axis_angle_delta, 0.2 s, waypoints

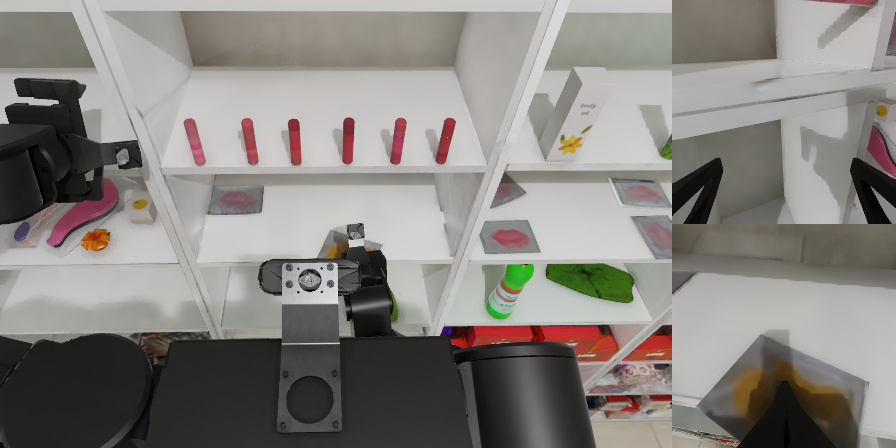R 378 -58 13, 91 12 -40, 14 -99 1, 0. L 338 294 338, 93 -3 -36, -36 3 -93, 99. Camera -144 -15 715, 65 -2 -76, -2 -100 1

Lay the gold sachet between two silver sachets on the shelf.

right position: -0.4 0.1 -0.7; rotation: -0.22 0.95 0.20 2.1
left gripper: 9.9
